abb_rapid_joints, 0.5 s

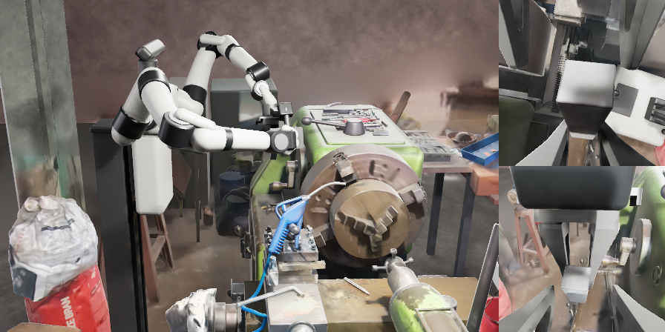R joints -59 54 -59 -101 57 -8 -70, 404 -3 67, -30 92 -27, 95 31 2, 43. L joints 22 140 73 -135 114 40 -26, 383 46 27, 14 -46 -88, -95 -31 2, 21. Camera 494 -1751 610, -10 93 -34, 99 11 0
T_ROB_R: MoveAbsJ [-58.9,54.4,-59.1,-100.9,57.0,-7.5,-70.2], vmax, fine, tool0;
T_ROB_R: g_MoveTo 43.0;
T_ROB_L: MoveAbsJ [22.3,139.5,73.1,-135.1,114.2,39.6,-26.4], vmax, fine, tool0;
T_ROB_L: g_MoveTo 20.6;

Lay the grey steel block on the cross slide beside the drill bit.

T_ROB_R: MoveAbsJ [-57.1,53.0,-58.8,-103.1,55.6,-5.4,-67.4], vmax, fine, tool0;
T_ROB_R: g_MoveTo 43.6;
T_ROB_L: MoveAbsJ [24.9,138.5,76.2,-134.1,113.5,42.0,-26.1], vmax, fine, tool0;
T_ROB_L: g_MoveTo 0.0;
